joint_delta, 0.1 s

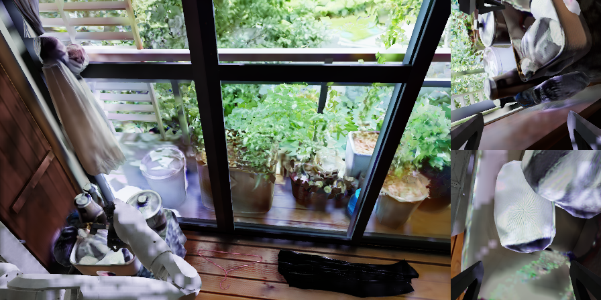R joints -32 -46 55 110 20 -33 84, 426 -91 515, -16 25 -95, 94 34 -7, 80. L joints 41 98 -95 -154 -26 29 4, 261 193 653, 64 -45 -62, -58 25 -77, 76. Camera -215 -782 1713, 72 18 -67, 18 -98 -7

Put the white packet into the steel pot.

R449535548463528539560497 L488502515499507494503500
